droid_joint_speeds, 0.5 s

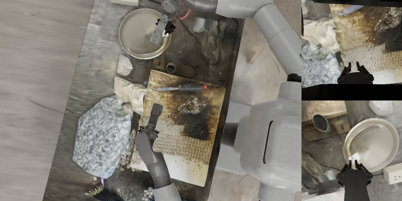R joints 51 52 -54 -62 -10 13 79, 476 -384 37, 3 18 -98, 98 -17 0, 13. L joints -78 29 95 -87 -19 49 -60, 429 77 52, 0 -17 -99, -100 6 -1, 22. Camera 432 45 1312, 2 -8 -100, -97 -25 0

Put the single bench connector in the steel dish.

[0.25, -0.42, -0.25, 0.78, 0.03, -0.33, -0.16, 0.91, 0.17, -0.53, -0.05, 0.29, -0.02, 0.23, 0.18, 0.78]
